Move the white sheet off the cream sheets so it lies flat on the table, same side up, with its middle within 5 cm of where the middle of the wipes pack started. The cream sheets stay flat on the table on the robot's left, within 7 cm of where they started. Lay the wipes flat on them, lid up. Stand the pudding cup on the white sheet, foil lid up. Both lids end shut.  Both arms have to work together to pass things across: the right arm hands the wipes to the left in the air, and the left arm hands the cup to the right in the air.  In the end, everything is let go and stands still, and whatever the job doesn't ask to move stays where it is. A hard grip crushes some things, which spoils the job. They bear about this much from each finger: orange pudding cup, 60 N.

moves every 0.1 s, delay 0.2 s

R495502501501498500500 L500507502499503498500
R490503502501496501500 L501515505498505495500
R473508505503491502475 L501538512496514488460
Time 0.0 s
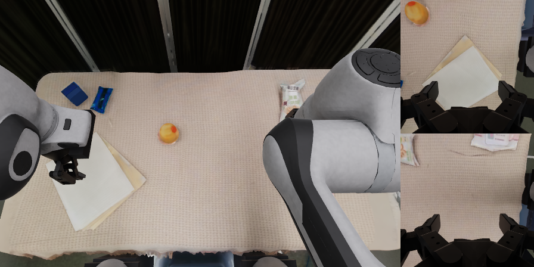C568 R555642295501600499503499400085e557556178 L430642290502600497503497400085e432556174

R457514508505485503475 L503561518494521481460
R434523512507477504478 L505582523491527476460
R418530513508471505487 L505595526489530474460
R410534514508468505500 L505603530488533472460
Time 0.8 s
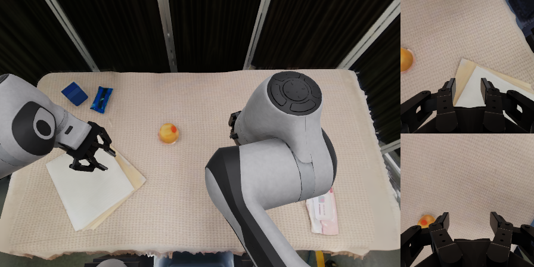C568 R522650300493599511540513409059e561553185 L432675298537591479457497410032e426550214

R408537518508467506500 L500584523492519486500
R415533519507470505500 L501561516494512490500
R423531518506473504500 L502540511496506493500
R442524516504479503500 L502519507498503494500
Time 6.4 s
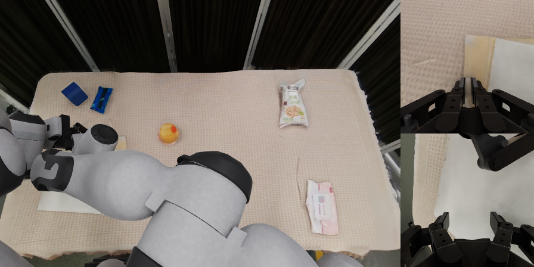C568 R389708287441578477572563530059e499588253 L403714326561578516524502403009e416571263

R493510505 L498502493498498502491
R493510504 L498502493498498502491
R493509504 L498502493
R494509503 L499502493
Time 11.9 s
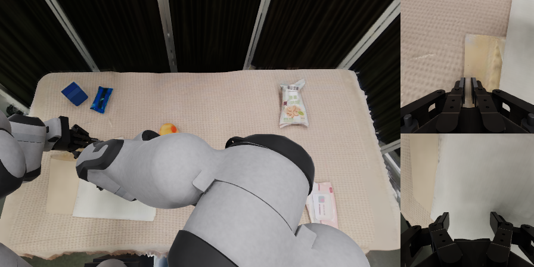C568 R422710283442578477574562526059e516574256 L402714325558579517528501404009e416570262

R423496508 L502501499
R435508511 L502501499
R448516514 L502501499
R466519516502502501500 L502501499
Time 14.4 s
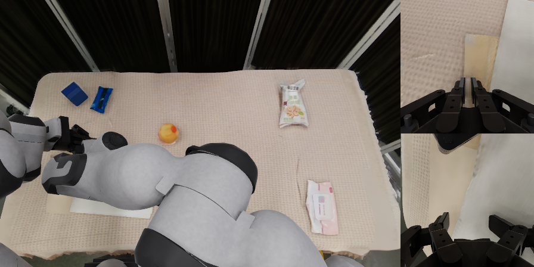C568 R395713285441578478573563528059e502588257 L402714325558579517527501404009e416570262

R502498498 L502501499
R502498498 L502501499
R502498498 L502501499
R504498498 L502501499
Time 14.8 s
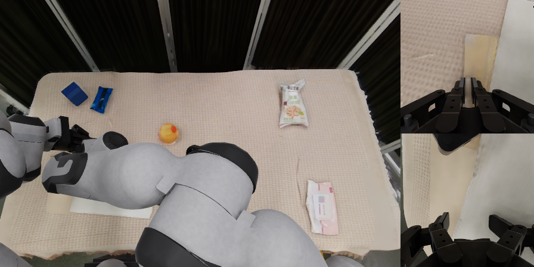C568 R395713285441578478573563527059e502588257 L402714325558579517527501404009e416570262

R506497497 L502501499
R515496495 L502501499
R525495493 L502501499
R539495490 L502501499
R552497488 L502501499
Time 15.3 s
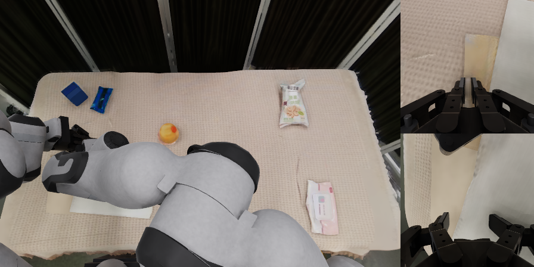C568 R395712285440577478572564527059e504587257 L402714325558579517527501404009e416570262

R561499486 L502501499
R566500485 L502501499
R563502485501499497500 L502501499
R558502485501499497500 L502501499
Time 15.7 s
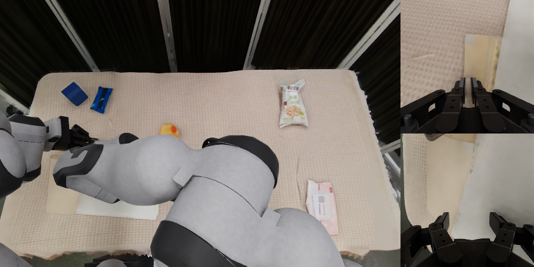C568 R406711283439576478571565527059e510582259 L402714325558579517527501404009e416570262

R544498488501499497500 L502501499
R533494490 L502501499
R527488493500500499500 L502501499
R526483495499502501500 L502501499
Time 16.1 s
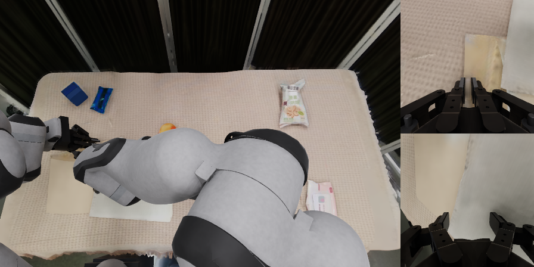C568 R420711281440577478572564527059e517576259 L402714325558579517527501404009e416570262

R535482497498505505500 L502501499
R544482498497506508500 L502501499
R545490498497506509500 L502501499
R543497499497505509500 L502501499
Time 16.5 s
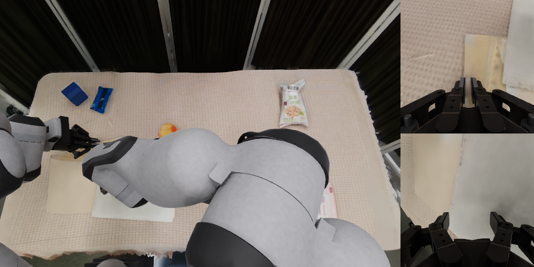C568 R427708280438576480572565524059e521572257 L402714325558579517527501404009e416570262

R528502497497503507500 L502501499
R514504496498501505500 L502501499
R503503495498500503500 L502501499
R497503496498499503500 L502501499
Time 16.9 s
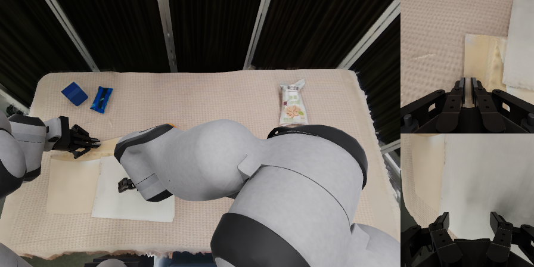C568 R440709281432572483569570519059e528568258 L402714325558579517527501404009e416570262

R495505497498499503500 L502501499
R495508497 L502501499
R496508498 L502501499
R495508500 L502501499
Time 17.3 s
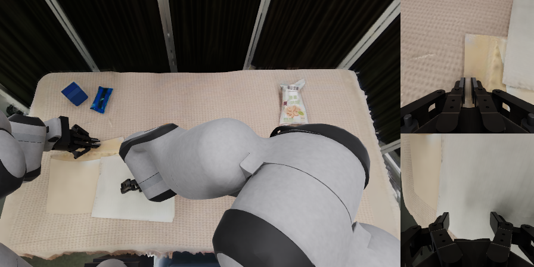C568 R441709280432571483569570519059e528569258 L402714325558579517527501404009e416570262

R495507500 L502501499
R495506500 L502501499
R495506500 L502501499
R495506500 L502501499
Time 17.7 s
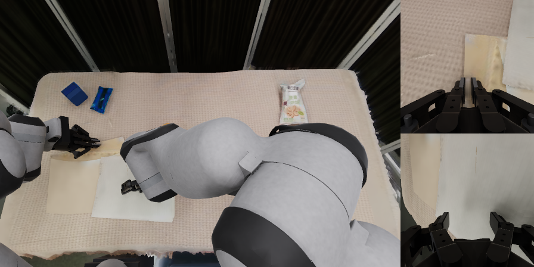C568 R441710280432571483568570519059e528569259 L402714325558579517527501404009e416570262

R495506500 L502501499
R495506500 L502501499
R495505500 L502501499
R496503500 L502501499
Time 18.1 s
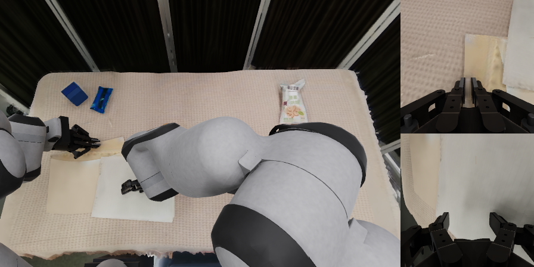C568 R441710280431570482568571519059e528569259 L402714325558579517527501404009e416570262

R497500501 L502501499
R498499501 L502501499
L502501499
L502501499
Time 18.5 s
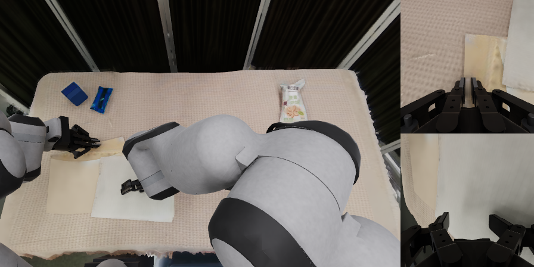C568 R440712280430569481567572518059e528571261 L402714325558579517527501404009e416570262

L502501499
L502501499
L502501499
R503498500 L502501499
R505498500 L502501499
R515496499 L502501499
R524495498 L502501499
R540494496 L502501499
R555494494 L502501499
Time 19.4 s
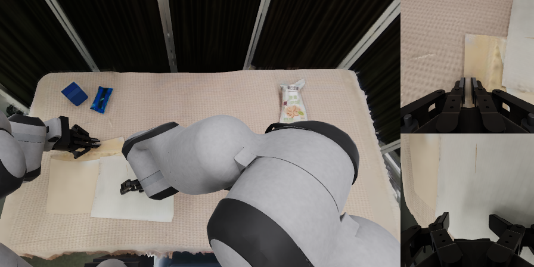C568 R439712280430569481566573518059e528571260 L402714325558579517527501404009e416570262

R567495492 L502501499
R573496490 L502501499
R574496488 L502501499
R573496486 L502501499
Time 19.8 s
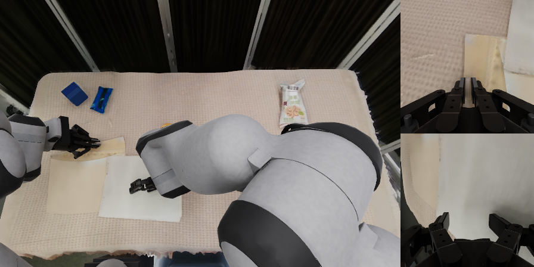C568 R449711280429568481566573517059e531568259 L402714325558579517527501404009e416570262

R574496484 L502501499
R575496483501499498500 L502501499
R574496483 L502501499
R573496483 L502501499
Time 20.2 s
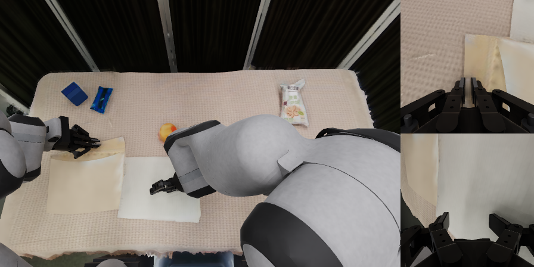C568 R467711280429568482566573517059e538563256 L402714325558579517527501404009e416570262

R571496483 L502501499
R569496483 L502501499
R568496483 L502501499
R567496482 L502501499
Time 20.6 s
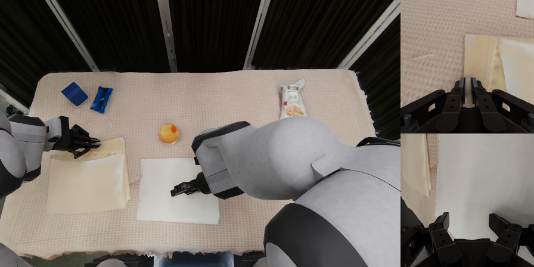C568 R482711279429568482566573517059e543560253 L402714325558579517527501404009e416570262

R565496482 L502501499
R564496482 L502501499
R556496483 L502501499
R549496484 L502501499
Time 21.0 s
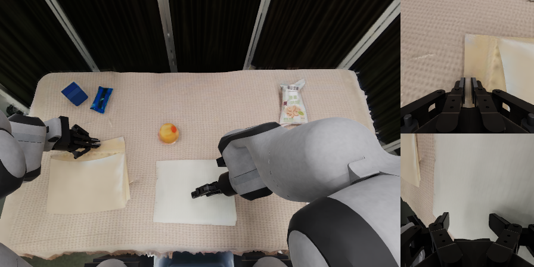C568 R500711277429569482566573517059e549558251 L402714325558579517527501404009e416570262

R534491485 L502501499
R523486486 L502501499
R519476487500498497500 L502501499
R519467488499499496500 L502501499
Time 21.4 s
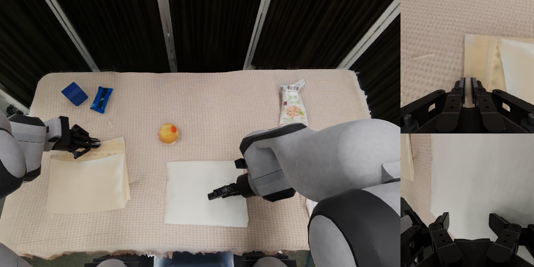C568 R515711276429569482566573517059e555557248 L402714325558579517527501404009e416570262

R537465489497501490517 L502501499
R552465491496504486517 L502501499
R575472491495506480514 L502501499
R589479491494507477506 L502501499
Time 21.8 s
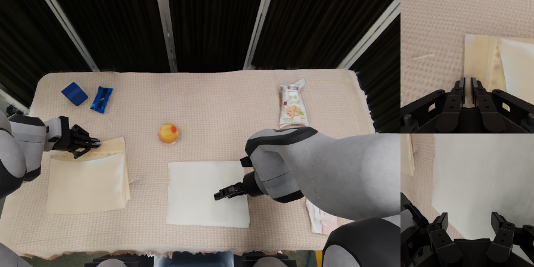C568 R521706276433572480569570518067e556553240 L402714325558579517527501404009e416570262

R602486490493508473500 L502501499
R608491491493509470500 L502501499
R607494492493509469500 L502501499
R604495495493508470500 L502501499
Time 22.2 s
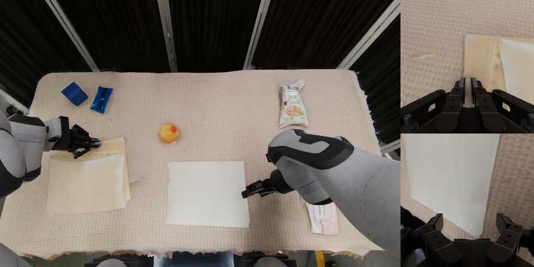C568 R547700276449583478583554512077e559550227 L402714325558579517527501404009e416570262

R601495498494508470500 L502501499
R601496500494508471500 L502501499
R592502500494508473500 L502501499
R584510500494507476500 L502501499
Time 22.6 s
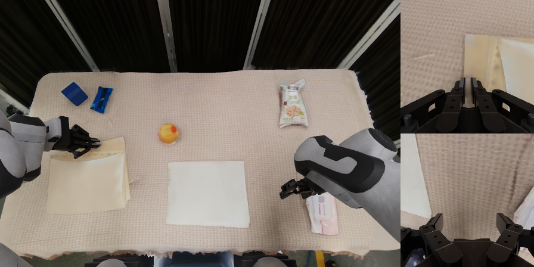C568 R575699275471592474595532505077e561549223 L402714325558579517527501404009e416570262

R561522500496506481500 L502501499
R543531500497505486500 L502501499
R523532499498503492500 L502501499
R511529499499503495500 L502501499
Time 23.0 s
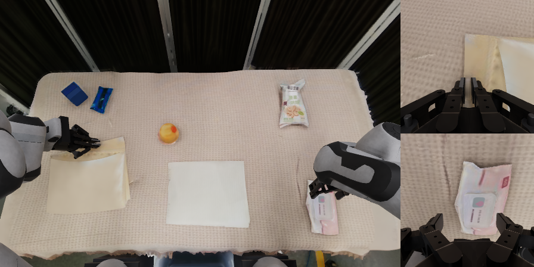C568 R603700275494595470600506499077e567550228 L402714325558579517527501404009e416570262

R505519501500502497500 L502501499
R504510502501502497500 L502501499
R503503502502502497500 L502501499
R503500502502502497500 L502501499
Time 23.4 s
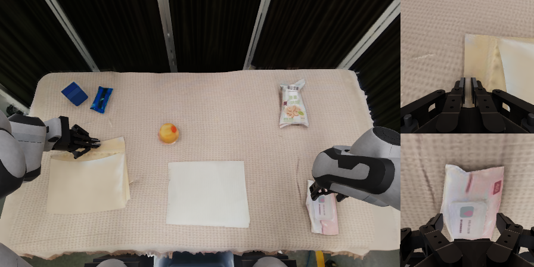C568 R606708275496595468600503498077e572553236 L402714325558579517527501404009e416570262

R503499501502502497500 L502501499
R502499501502502497500 L502501499
R501499500502501497500 L502501499
L502501499
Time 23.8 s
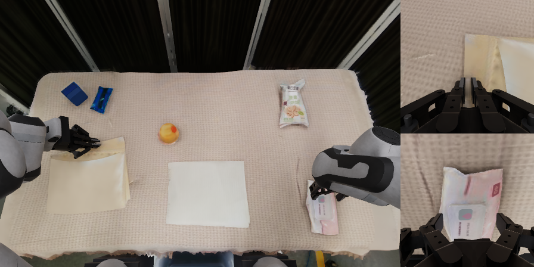C568 R607708275497595468600502497077e572554237 L402714325558579517527501404009e416570262

R497499498 L502501499
R497499498 L502501499
R498498498 L502501499
R499497499 L502501499
